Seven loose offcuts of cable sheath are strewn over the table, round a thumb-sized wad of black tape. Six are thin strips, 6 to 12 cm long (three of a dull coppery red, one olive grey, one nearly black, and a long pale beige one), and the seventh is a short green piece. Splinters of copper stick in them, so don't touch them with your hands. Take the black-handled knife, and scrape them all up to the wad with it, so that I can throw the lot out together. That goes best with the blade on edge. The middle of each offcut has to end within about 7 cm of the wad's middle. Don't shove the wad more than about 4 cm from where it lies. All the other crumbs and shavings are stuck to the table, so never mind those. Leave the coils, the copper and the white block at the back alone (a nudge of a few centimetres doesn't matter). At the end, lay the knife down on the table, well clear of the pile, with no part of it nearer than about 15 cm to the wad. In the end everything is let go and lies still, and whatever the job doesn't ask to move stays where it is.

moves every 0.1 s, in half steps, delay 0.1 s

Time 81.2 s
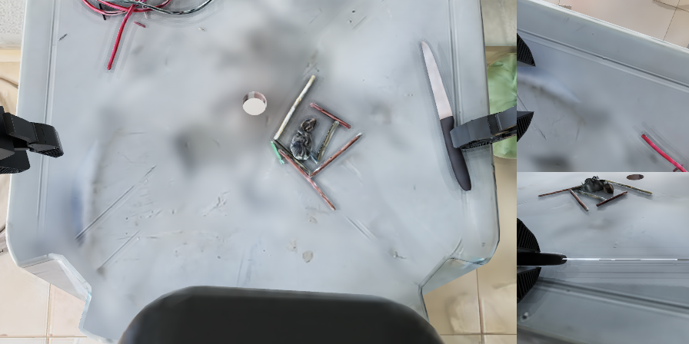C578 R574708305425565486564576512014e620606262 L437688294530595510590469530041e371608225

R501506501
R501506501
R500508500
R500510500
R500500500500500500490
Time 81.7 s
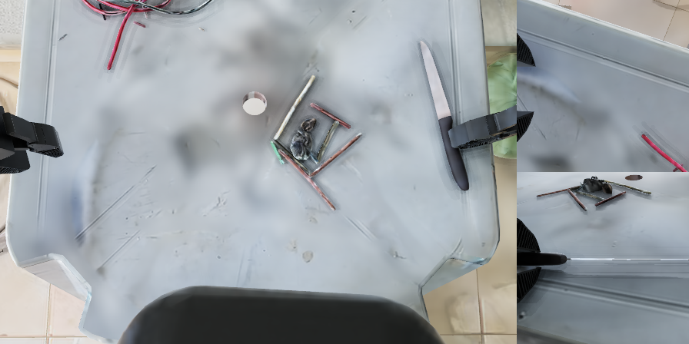C578 R574709306424564487563577512014e619607262 L437688294530595510590469530041e371608225

R500500500
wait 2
R501500499
R501498499
R503496500500500500514
R503494500500500500508
R511494503500500500505
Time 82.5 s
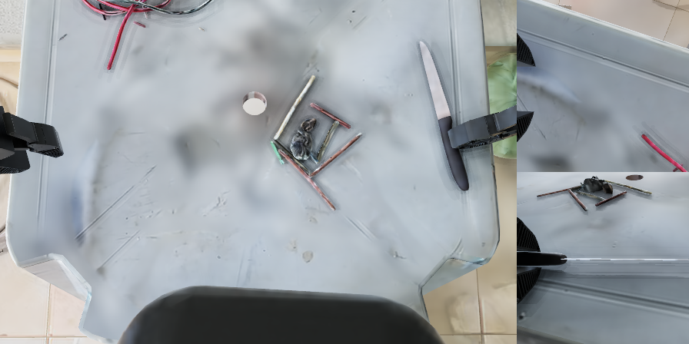C578 R574708305425564486563577512020e619607262 L437688294530595510590469530041e371608225

R520496506
R531498509
R532498510
R528472509503502489522
R523446506505502476522
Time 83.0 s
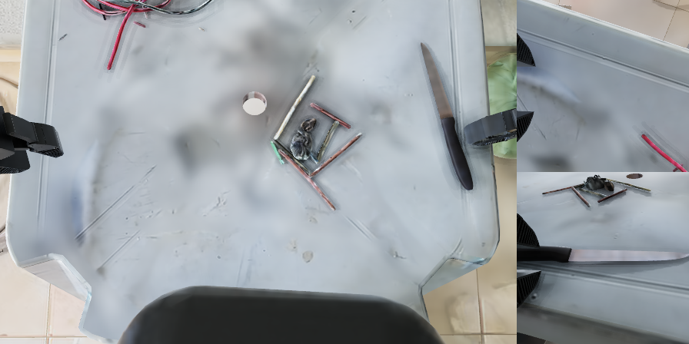C578 R580707306426566486565575512023e620605262 L437688294530595510590469530041e371608225

R514424512508500476517
R510424510508498476507
R507438510506500480500
R504450510506500486500
R501472504503498494500
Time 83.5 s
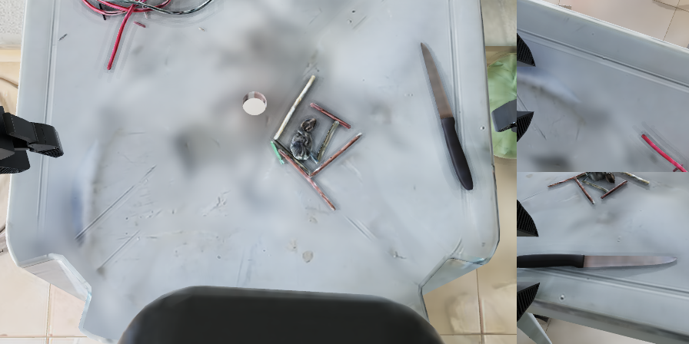C578 R585693307443581489580558514042e625595255 L437688294530595510590469530041e371608225

R497486503
R499496501
R497496503
R497498503
R499498501
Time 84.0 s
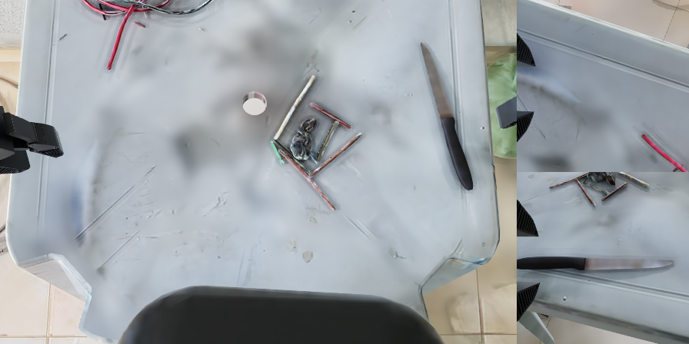C578 R586691308444582489581557515043e625594254 L437688294530595510590469530041e371608225

hold
hold
hold
hold
hold
